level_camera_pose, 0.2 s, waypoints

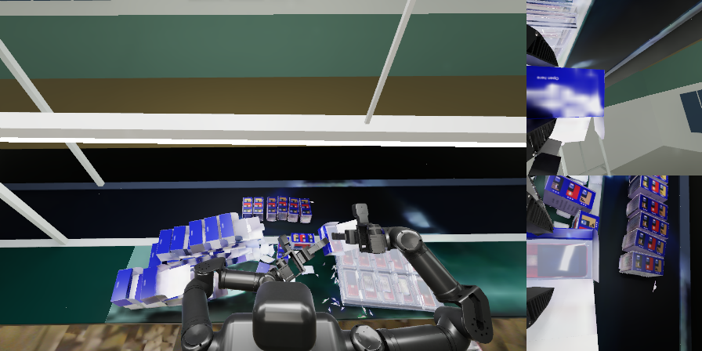R 334 920 529, -23 82 53, 97 16 18, 57. L 280 988 532, 82 6 57, 21 -96 -20, 55. Camera 1177, 0 72 70, 100 0 0
R584730382477582553597516518057 L570747383582506557521404480055

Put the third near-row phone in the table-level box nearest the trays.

R584729383476582553597516518058 L570747383582506557521404480049
